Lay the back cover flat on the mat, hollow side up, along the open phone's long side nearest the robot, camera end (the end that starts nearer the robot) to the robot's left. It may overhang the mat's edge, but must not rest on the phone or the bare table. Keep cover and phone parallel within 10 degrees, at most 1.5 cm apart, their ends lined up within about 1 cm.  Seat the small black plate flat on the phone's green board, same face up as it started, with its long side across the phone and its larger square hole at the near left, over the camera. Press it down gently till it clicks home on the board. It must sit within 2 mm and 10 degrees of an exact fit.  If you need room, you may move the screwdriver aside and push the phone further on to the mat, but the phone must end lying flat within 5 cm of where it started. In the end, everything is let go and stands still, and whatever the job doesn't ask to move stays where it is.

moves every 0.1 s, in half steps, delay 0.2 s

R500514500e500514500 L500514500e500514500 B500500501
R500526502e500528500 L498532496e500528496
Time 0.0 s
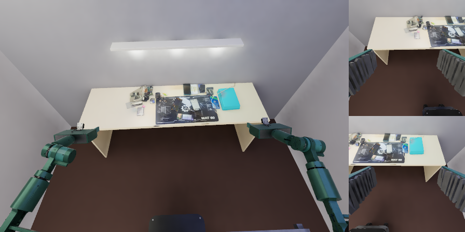C554 R614694378495568573600499508080e625643252 L387693366497568574600499505080e390643240 E500552

R500536502e498532500 L498542496e500532496
R500534502e498532500 L500540494e500534496
R500534502e500536500 L500540496e502536496
R500536500e500536500 L498540496e502536496
R500536500e500536500 L498540496e500536496
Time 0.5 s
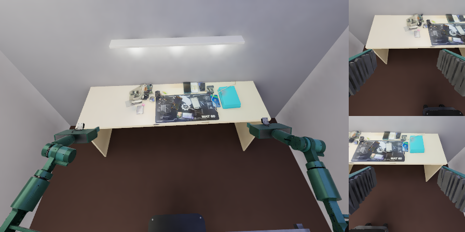C554 R613694378495568573600499508080e625643252 L387693366497568573600499505080e390642240 E500552

R502534502e500536502 L500540494e500536496
R502534502e500536502 L500540494e500536496
R500534502e498536502 L498540496e500536496
R500534502e498536500 L498540496e500536496
R500534502e500536502 L498540494e500536496
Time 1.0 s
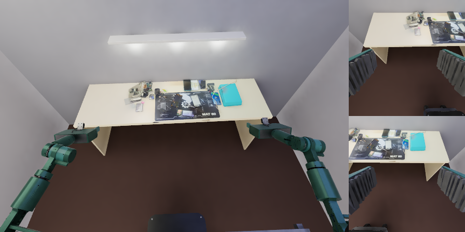C554 R613694378494568573600499508080e625643252 L387693366498568573600499505080e390642240 E500552

R500534502e500536500 L500542494e500536496
R502536502e500536500 L500542496e500536496
R502536502e500536500 L498540496e500536498
R500534502e498536500 L498540494e502536496
R500534502e498536500 L498540494e502536496
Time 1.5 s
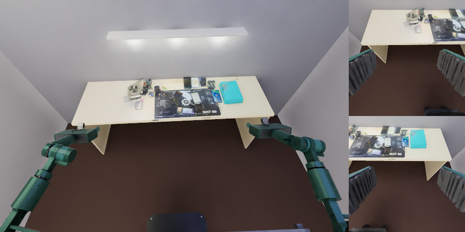C554 R613694378494568573600499508080e625643252 L387693366498568573600498505080e390642240 E500552

R500534500e500536500 L498540496e500536496
R500534500e500536500 L500540496e500536498
R500534502e500536502 L500540496e500536496
R500536502e500536502 L498542494e500536496
R500536502e498536502 L498542494e500536496
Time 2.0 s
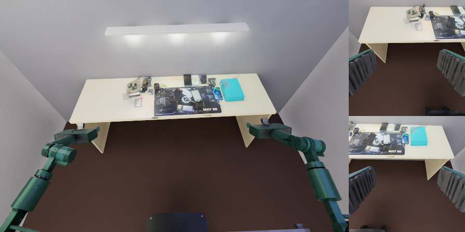C554 R613694378494568573600499508080e625643252 L387693366498568573600499505080e390642240 E500552

R502534502e498536502 L498540496e500536496
R502534502e500536500 L498540496e500536498
R500534502e500536502 L500540496e500536496
R500534502e500536500 L500540496e500536496
R500534502e500536500 L498540494e502536496
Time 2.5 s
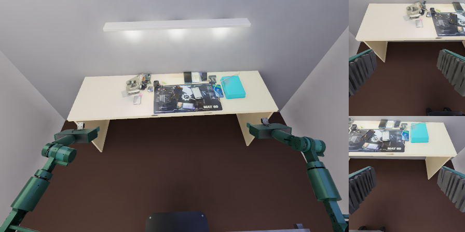C554 R613694378494568573600499508080e625643252 L387693366498568573600499505080e390642240 E500552

R500536502e500536500 L498540494e500536496
R502536500e498536500 L498540496e500536496
R502534502e498536500 L498540496e500536498
R500534502e500536502 L500540496e500536496
R500534502e500536500 L500540494e500536496
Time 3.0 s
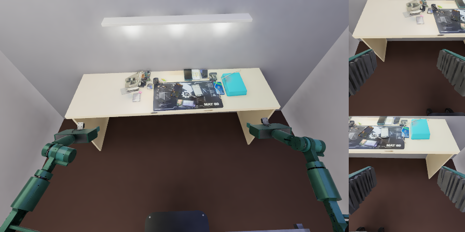C554 R613694378494568573600499508080e625643252 L387693366498568574600499505080e390642240 E500552

R500534502e500536500 L498542494e502536496
R500534502e500534500 L498542496e502536496
R500534502e498536500 L500540496e500536498
R502536500e498536500 L500540494e500536496
R500536500e500536500 L498540494e500536496
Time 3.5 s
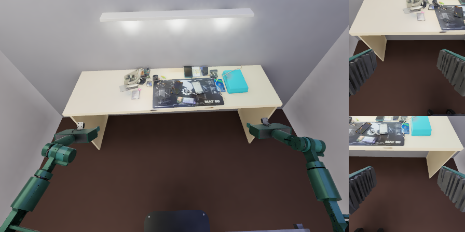C554 R613694378494568573600499508080e625643252 L387693366498568574600499505080e390642240 E500552

R500534502e500536502 L498540496e500536496
R500534502e500536502 L498540496e500536498
R502534502e500536500 L498540496e500536496
R502536502e498536500 L498542494e500536496
R500536502e498536500 L500540494e500536496
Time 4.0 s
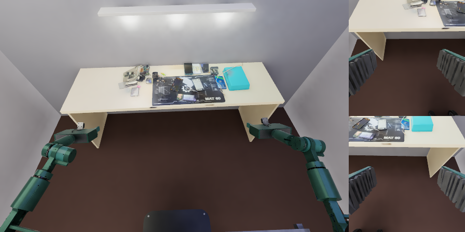C554 R613694378494568573600500508080e625643252 L387693366498568574600499505080e390642240 E500552

R500534502e500534500 L500540496e500536496
R500534502e500534500 L498540496e500536498
R500534502e500536500 L498540496e502536496
R500534502e500536500 L498540496e500536496
R502534500e498536500 L500542494e500536496
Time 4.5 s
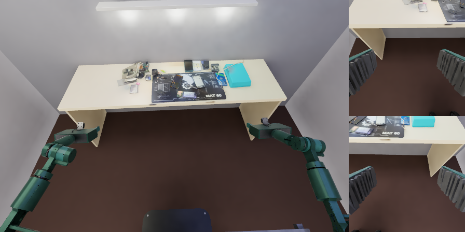C554 R613694378494568573600499508080e625643252 L387693366498568574600499505080e390642240 E500552

R502536500e498536500 L498540494e500536496
R500534502e500536502 L498540496e500536496
R500522502e500524502 L500528496e500524498
R500510502e500512502 L500516494e502512496
R500504502e500506500 L498510494e502506496
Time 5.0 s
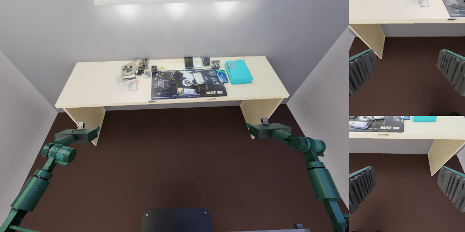C554 R613694378494568573600499508080e625643252 L387693366498568573600499505080e390642240 E500552

R502504502e500508500 L498510496e500508498
R502504502e500510500 L498510496e498510498
R500504502e500512500 L500510496e498512496
R500506502e500510500 L500512496e500510496
R500504502e500506500 L498510494e500508496
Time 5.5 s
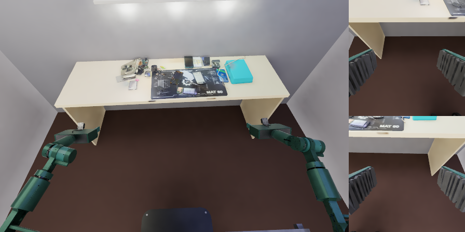C554 R613695378494568573600499508080e625643252 L387693366498568574600498505080e390642240 E500552

R500504502e500508500 L498510494e500508496
R502504502e500510500 L498510496e500510496
R500504500e500512500 L498510496e500512498
R500506500e500510500 L500512494e500510496
R500506502e500508500 L500510494e500508496
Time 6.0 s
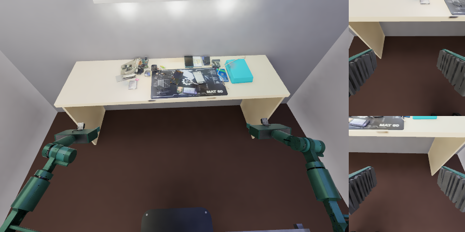C554 R613695378494568573600499508080e625643252 L387693366498568574600498505080e390642240 E500552

R502504502e500510502 L498510496e500510496
R502504502e500512500 L498510496e500512498
R500506502e498510500 L498512494e500510496
R500504502e498506500 L500510494e500506496
Re500506500 L500508496e500506498
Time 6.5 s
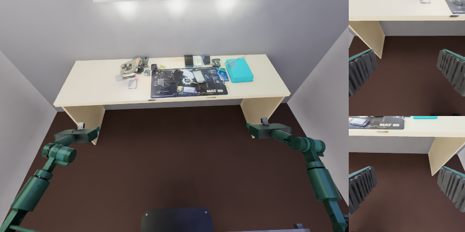C554 R613694378494568573600499508080e625643252 L387693366498568574600499505080e390642240 E500552

Re500506500 L498506496e500506498
Re500506500 L498504496e500506496
Re500506500 L500506494e500506496
Re500506500 L500506496e500506496
L498504498
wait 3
B505500498
B510499495
B515498492
B518498492
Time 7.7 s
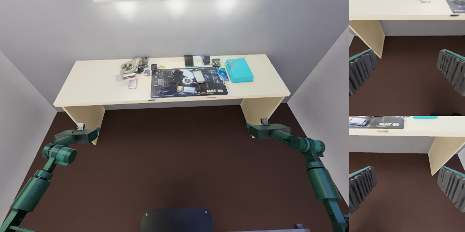C554 R613695378494568573600499508080e625643252 L387694366498568573600499505080e390642240 E500552

B520497490
B520497490
B520497490
B520497489
B519497489
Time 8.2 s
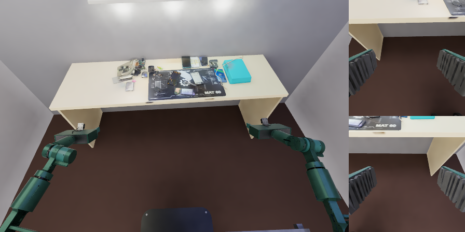C554 R613695378494568573600499508080e625643252 L387694366498568573600499505080e390642240 E500552

B519497490
B519497490
B519497490
B520497490
B520497489
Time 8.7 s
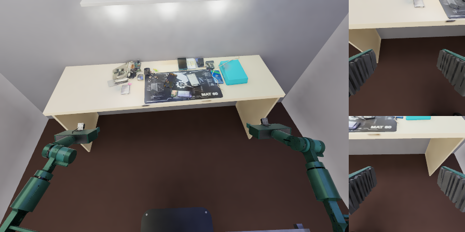C554 R613695378494568573600499508080e625643252 L387694366498568573600499505080e390642240 E500552

B520497489
B520497489
B519497490
B519497490
B519497490
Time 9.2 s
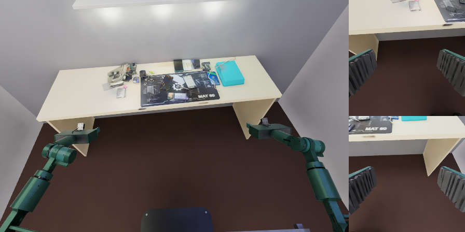C554 R613695378494568573600499508080e625643252 L387694366498568573600499505080e390642240 E500552

B520497490
B520497489
B520497489
B520497490
B519497490
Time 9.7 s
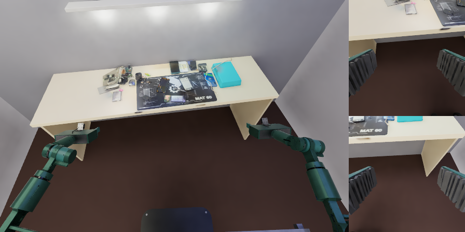C554 R613695378494568573600499508080e625643252 L387694366498568573600499505080e390642240 E500552

B519497490
B519497490
B520497490
B520497489
B520497489
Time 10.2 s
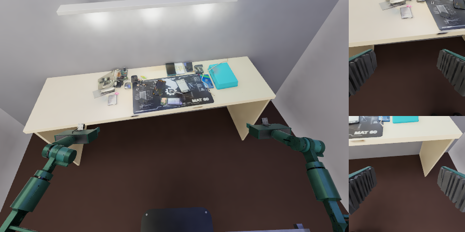C554 R613695378494568573600499508080e625643252 L387694366498568573600499505080e390642240 E500552

B520497489
B520497489
B520497490
B520497490
B519497490
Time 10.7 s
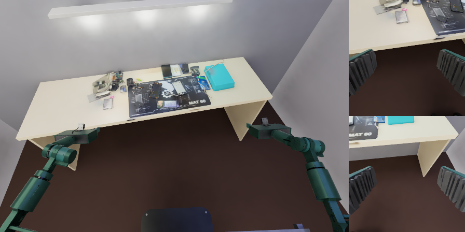C554 R613695378494568573600499508080e625643252 L387694366498568573600499505080e390642240 E500552

B519497490
B519497490
B519497490
B520497490
B520497489
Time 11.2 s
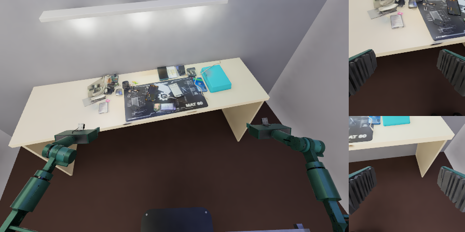C554 R613695378494568573600499508080e625643252 L387694366498568573600499505080e390642240 E500552

B520497489
B520498489
B520498490
B520498490
B520497490
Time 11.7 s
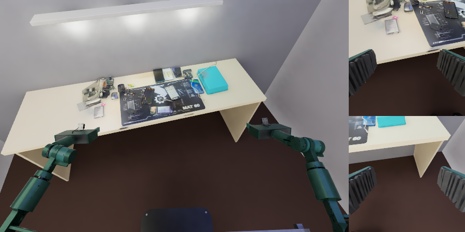C554 R613695378494568573600499508080e625643252 L387694366498568573600499505080e390642240 E500552

B520497490
B519497490
B519497489
B519497489
B520497489
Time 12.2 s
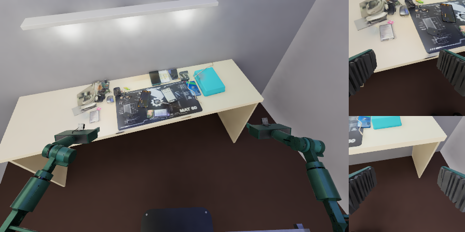C554 R613695378494568573600499508080e625643252 L387694366498568573600499505080e390642240 E500552

B520497490
B520497490
B520497490
B520497490
B520497489
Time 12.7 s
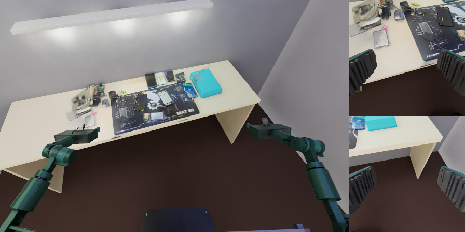C554 R613695378494568573600499508080e625643252 L387694366498568573600499505080e390642240 E500552

B520497489
B520498489
B519498490
B519498490
B519497490
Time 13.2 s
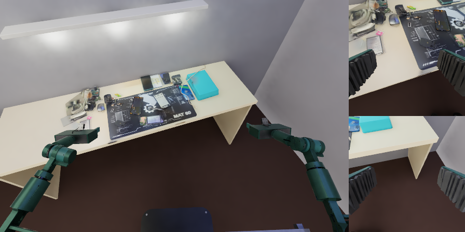C554 R613695378494568573600499508080e625643252 L387694366498568573600499505080e390642240 E500552

B520497490
B520497490
B520497490
B520497489
B520497489
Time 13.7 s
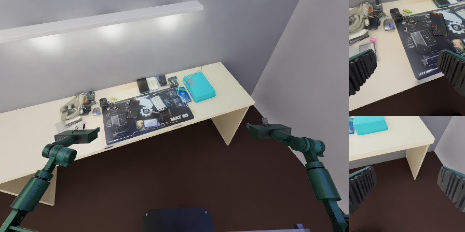C554 R613695378494568573600499508080e625643252 L387694366498568573600499505080e390642240 E500552

B520497490
B520497490
B520498490
B520498490
B520498490
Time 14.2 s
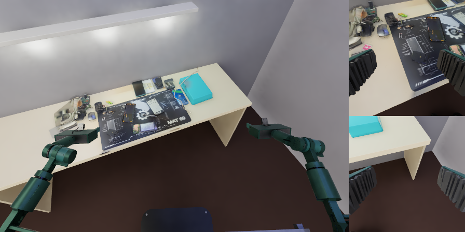C554 R613695378494568573600499508080e625643252 L387694366498568573600499505080e390642240 E500552

B519497489
B519497489
B519497489
B520497489
B520498490
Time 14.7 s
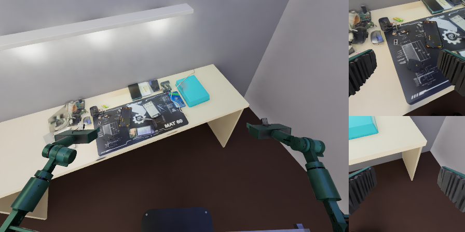C554 R613695378494568573600499508080e625643252 L387694366498568573600499505080e390642240 E500552

B520498490
B520498490
B520497490
B520497490
B520497490
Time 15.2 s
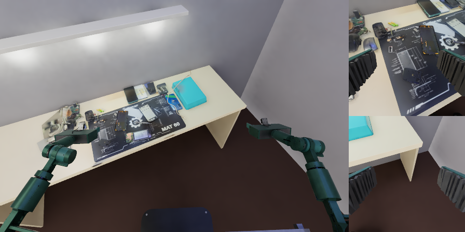C554 R613695378494568573600499508080e625643252 L387694366498568573600499505080e390642240 E500552

B520497490
B520497489
B520497489
B520498489
B520498490
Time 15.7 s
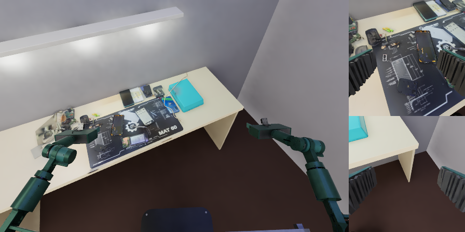C554 R613695378494568573600499508080e625643252 L387694366498568573600499505080e390642240 E500552

B520498490
B520497490
B520497490
B519497489
B519498490
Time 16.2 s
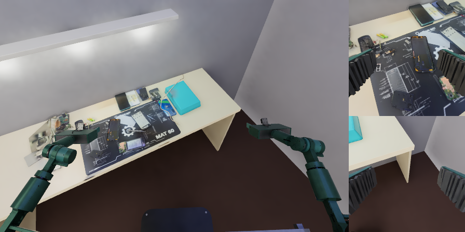C554 R613695378494568573600499508080e625643252 L387694366498568573600499505080e390642240 E500552

B519498490
B520498489
B520497490
B520497489
B520497489
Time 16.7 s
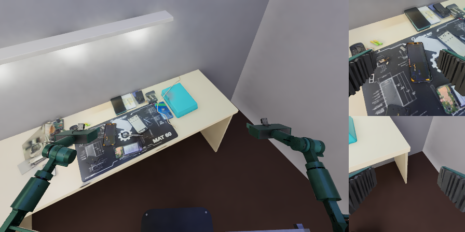C554 R613695378494568573600499508080e625643252 L387694366498568573600499505080e390642240 E500552

B520498490
B520498490
B520498490
B520497490
B520497489
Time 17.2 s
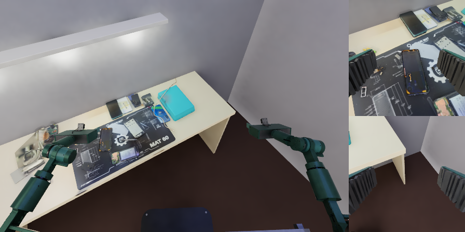C554 R613695378494568573600499508080e625643252 L387694366498568573600499505080e390642240 E500552

B520497490
B520498489
B520498490
B520498490
B520498489
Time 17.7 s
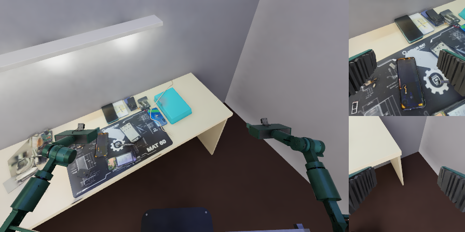C554 R613695378494568573600499508080e625643252 L387694366498568573600499505080e390642240 E500552

B520497490
B520497489
B520497489
B520498490
B520498490
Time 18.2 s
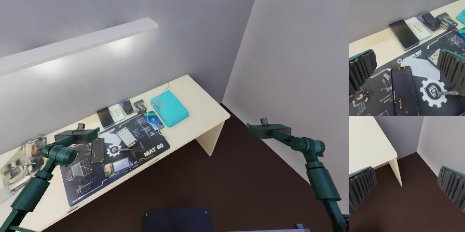C554 R613695378494568573600499508080e625643252 L387694366498568573600499505080e390642240 E500552

B520498490
B520498490
B520497489
B520497490
B519497490
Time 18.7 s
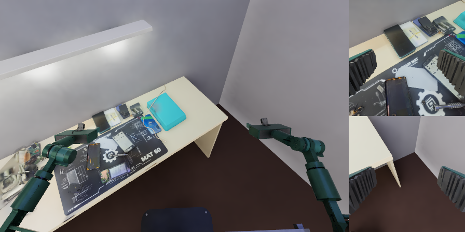C554 R613695378494568573600499508080e625643252 L387694366498568573600499505080e390642240 E500552

B519498489
B519498490
B520498490
B520498489
B520498490
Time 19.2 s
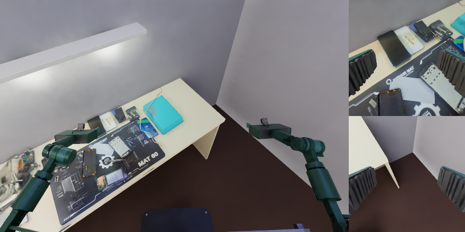C554 R613695378494568573600499508080e625643252 L387694366498568573600499505080e390642240 E500552

B520498490
B520498490
B520498490
B520497489
B520497489
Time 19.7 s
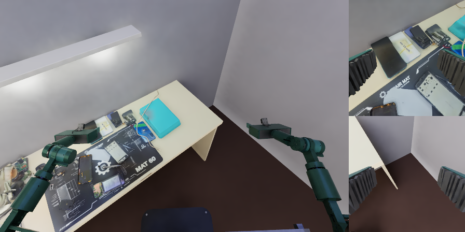C554 R613695378494568573600499508080e625643252 L387694366498568573600499505080e390642240 E500552

B515498492
B510499495
B505500498
hold
hold
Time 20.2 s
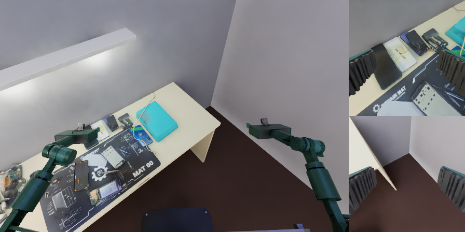C554 R613695378494568573600499508080e625643252 L387694366498568573600499505080e390642239 E500552

hold
L505504490
L509508480
L519516457494510504500
L524522439488516507500
L531532420477530513500
L537536406469542516500
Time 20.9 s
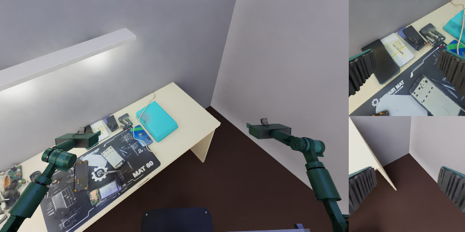C554 R613695378494568573600499508080e625643252 L390696360499570572600500500080e389642235 E500552

L536536400467546518500
L538534398467548520500
L538534398465548520500
L538534400465548520500
L536534402467546520500
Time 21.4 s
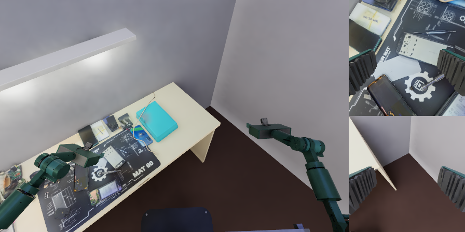C554 R613695378494568573600499508080e625643252 L400705335510588547591511460080e376639231 E500552

L538534402467546520500
L538536404467546518500
L535536408467546518500
L531536422475536515500
L526534435481526511500
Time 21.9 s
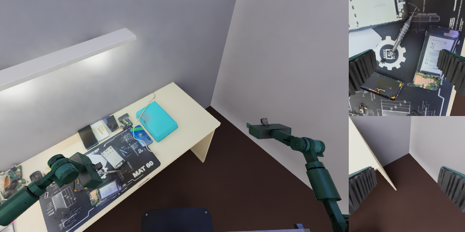C554 R613695378494568573600499508080e625643252 L410714308506599513562506422080e372638236 E500552

L519536453490514505500
L512536471496506502500
L505530486
L502524496
L500512500
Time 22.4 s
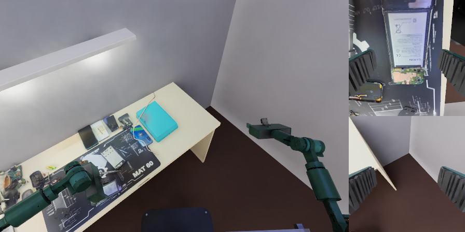C554 R613695378494568573600499508080e625643252 L415723295500600500548500412080e376639238 E500552

hold
hold
hold
L502504502
L504506504
L506506506
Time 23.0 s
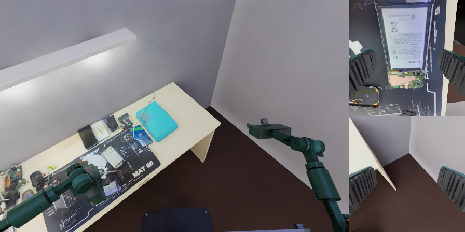C554 R613695378494568573600499508080e625643252 L415726295500600500548500412080e376639238 E500552

L506506504
L504504504
L502506502
L502510502
L500510500
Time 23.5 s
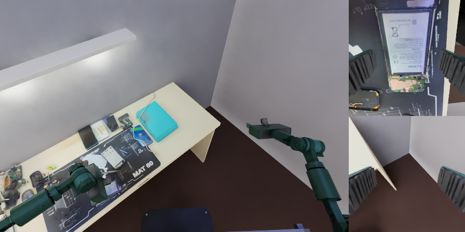C554 R613695378494568573600499508080e625643252 L416727296500600500548500412080e377639239 E500552

L500506500
L500506500
L500508500
L500506500
L500506500
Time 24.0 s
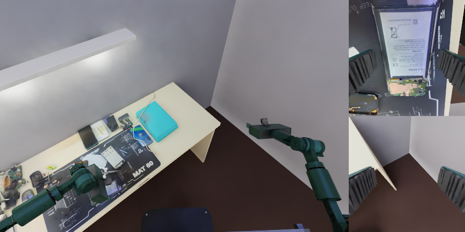C554 R613695378494568573600499508080e625643252 L416729296500600500548500412080e378639239 E500552

L500506500
L500506500
L500506500
hold
hold
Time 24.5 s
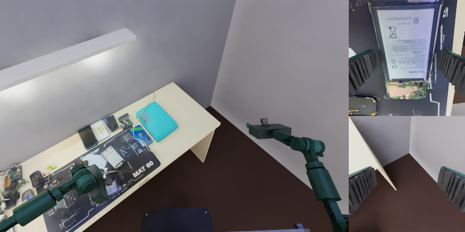C554 R613695378494568573600499508080e625643252 L416731296500600500548500412080e378639239 E500552

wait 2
L500500500500498500495
L500500500500498500495
L500500500500500500490
L500500500500500500490
L500500500500500500490
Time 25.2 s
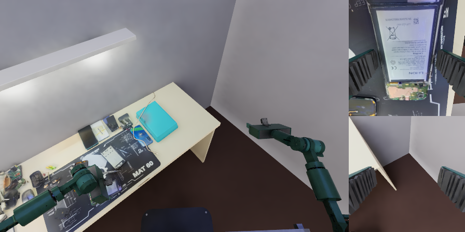C554 R613695378494568573600499508080e625643252 L416731296500600500548500412075e378639239 E500552

L500502500500500500495
L500502500500500500495
L500494502500500500495
L500488506500502500505
L495490516500518500500
